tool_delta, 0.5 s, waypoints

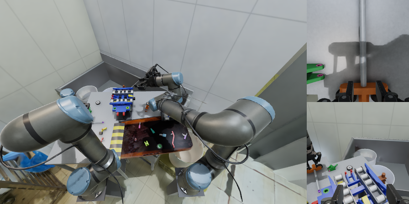R -100 583 652, -83 42 36, 40 0 92, 65. L -567 872 527, -9 100 -1, 6 0 -100, 36. Camera 951, 2 77 63, 100 -2 0

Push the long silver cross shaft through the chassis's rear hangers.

R500500500500500500499 L500501518500501499499
